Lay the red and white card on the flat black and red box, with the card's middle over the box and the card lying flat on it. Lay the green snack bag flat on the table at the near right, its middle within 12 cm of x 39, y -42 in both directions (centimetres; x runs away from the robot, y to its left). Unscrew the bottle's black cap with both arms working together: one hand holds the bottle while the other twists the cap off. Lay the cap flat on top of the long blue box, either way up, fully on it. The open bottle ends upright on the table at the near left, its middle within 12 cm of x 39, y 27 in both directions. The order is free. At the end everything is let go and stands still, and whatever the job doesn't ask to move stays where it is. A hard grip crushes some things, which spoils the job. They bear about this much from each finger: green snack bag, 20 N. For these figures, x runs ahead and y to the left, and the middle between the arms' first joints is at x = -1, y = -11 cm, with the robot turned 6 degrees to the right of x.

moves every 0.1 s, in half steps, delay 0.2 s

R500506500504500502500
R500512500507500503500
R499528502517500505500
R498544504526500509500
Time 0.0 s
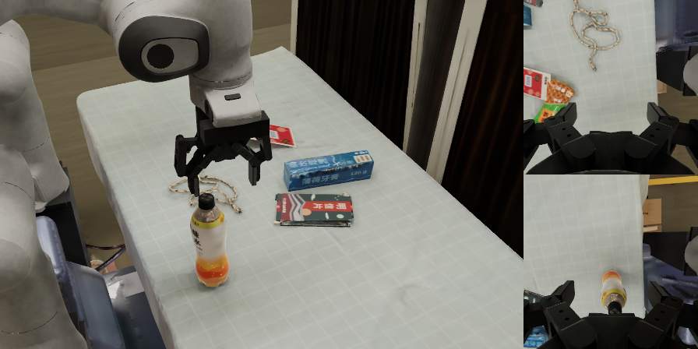C537 R487645437499600498405499469085e376559400 L446647556497600499405497469085e335560519

R498566506536498511500
R497580507544498515500
R496588509547498516500
R497590512550498515500
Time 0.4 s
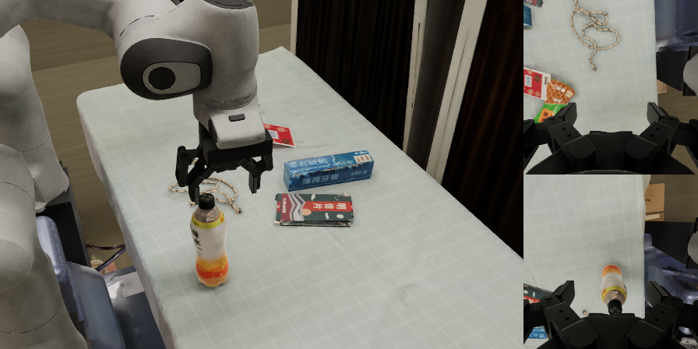C537 R487649437495599510405498469085e377559399 L446647556497600499405497469085e335560519

R497590512550498515500
R499590513550498515500
R500588511548498514500
R502590510547498516500
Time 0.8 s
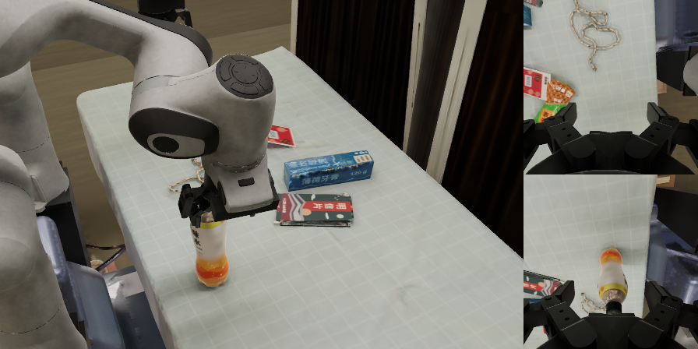C537 R486661437487593535405498468085e385556396 L446647556497600499405497469085e335560519

R503590508546498515500
R507592505546498515500
R507592503544498515500
R508590501543496516500
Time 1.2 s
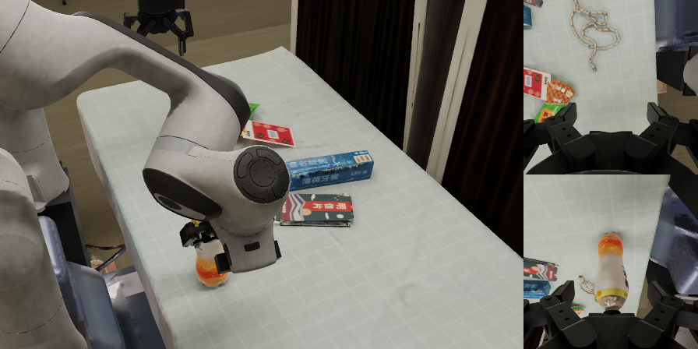C537 R484674439479577561405500468085e402554397 L446647556497600499405497469085e335560519

R509588500545496517500
R512586497540494518500
R516574494529494513500
R514568493524494510500
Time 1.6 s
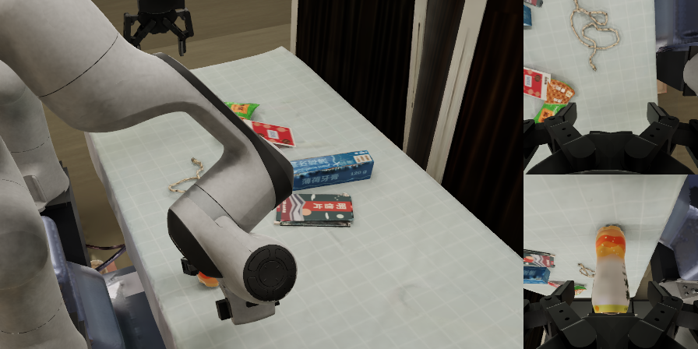C537 R483683440475560576405501468085e421554404 L446647556497600499405497469085e335560519

R513556495524496510500
R511546496525498509500
R508540497521498507500
R507530499515498505500
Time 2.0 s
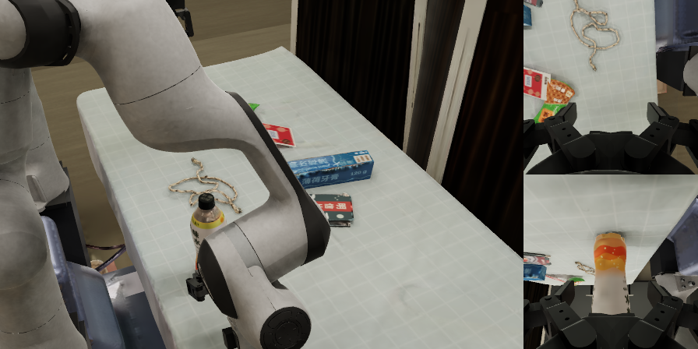C537 R484692440470548583406499466085e444560415 L446647556497600499405497469085e335560519

R506526501515500505500
R507520505516500503500
R507520505518500503500
R506522502518500503500
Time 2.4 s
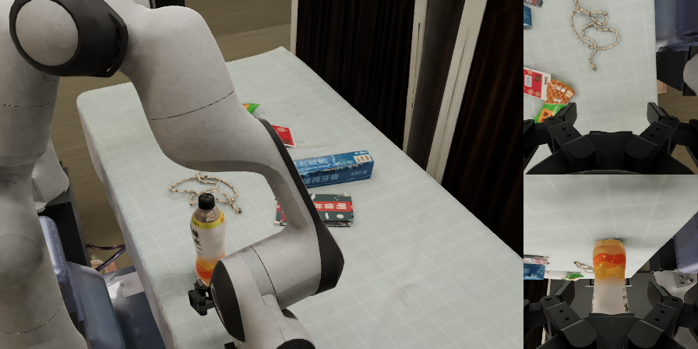C537 R484696439468542585406499466085e454566419 L446647556497600499405497469085e335560519

R506524502515500505500
R506520502512502503500
R506514502510502502500
R505506504508502501500
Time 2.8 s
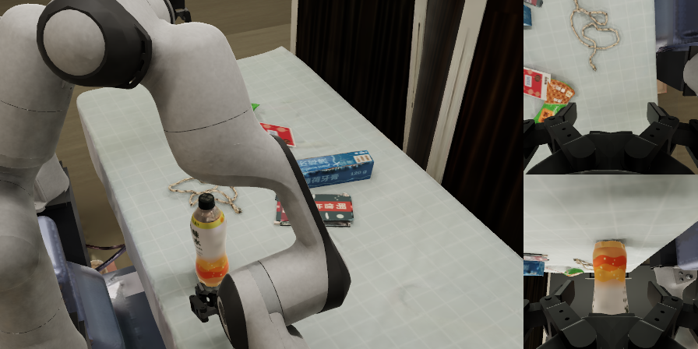C537 R484698439468537587406499465085e458569419 L446647556497600499405497469085e335560519

R505502504506502501500
R505500504506502501500
R505500504506502501500
R503502503
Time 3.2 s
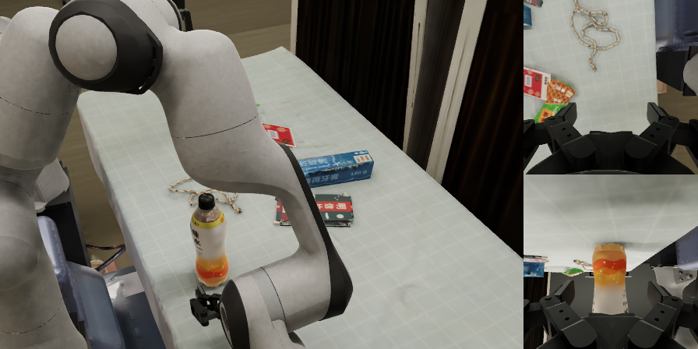C537 R484699439467536587406499465085e461571420 L446647556497600499405497469085e335560519

hold
hold
hold
hold
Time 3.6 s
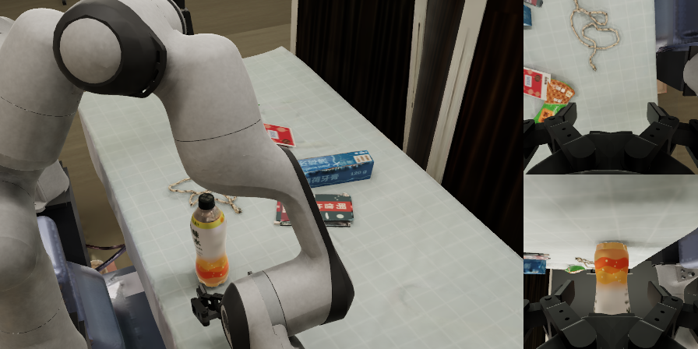C537 R485699440468534588406500466085e462572419 L446647556497600499405497469085e335560519

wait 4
R498498506
R495496511
R491496525
R487496536
R479496550
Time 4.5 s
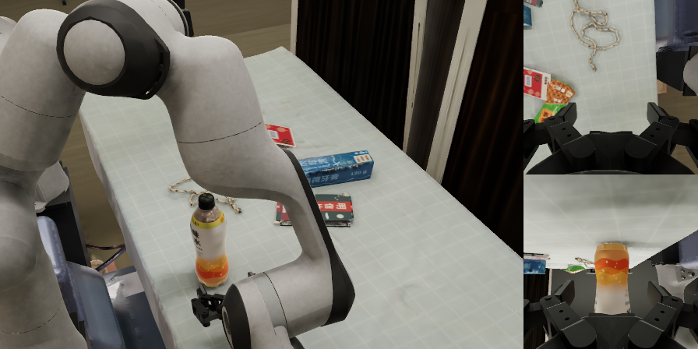C537 R485700440468533589406500466085e462573420 L446647556497600499405497469085e335560519

R471496562
R468496569
R467496571493500497500
R467496566493500497500
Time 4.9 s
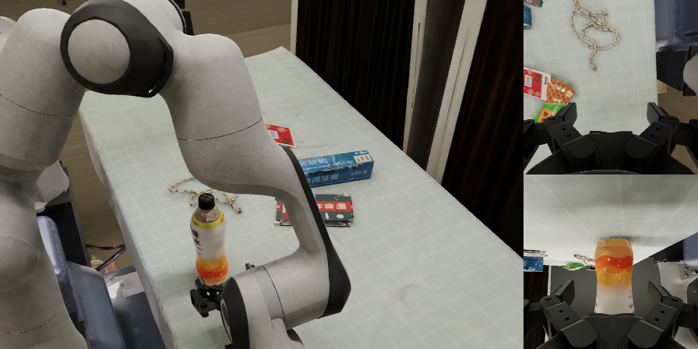C537 R483700447467531589406500466085e462573422 L446647556497600499405497469085e335560519

R468494563493502497500
R472494553492502499500
R474494545492502499500
R481494529492502499500
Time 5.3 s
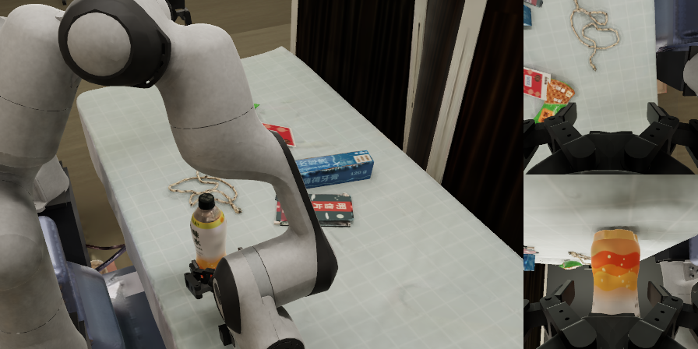C537 R480700457467531589406501465085e459571424 L446647556497600499405497469085e335560519

R487496516491504500500
R491496505491504500500
R493496501491504500500
R494496499491504500460
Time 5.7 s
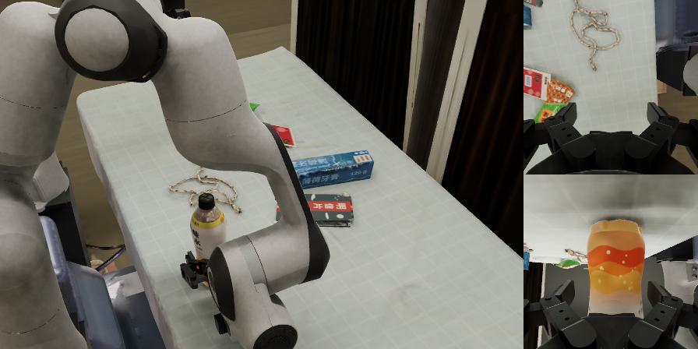C537 R478699462466531589407501464085e457570426 L446647556497600499405497469085e335560519

R494496499491504500460
R495494502493502501460
R495494502496502500460
R498496504496500500460
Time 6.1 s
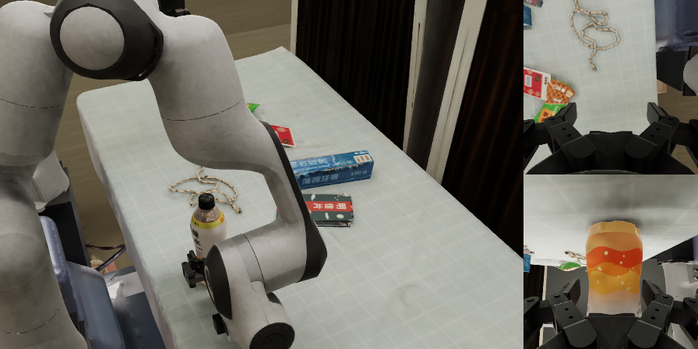C537 R477700461468533589406500466063e455568425 L446647556497600499405497469085e335560519

R499496502500500500460
R499496502502500501460
hold
hold
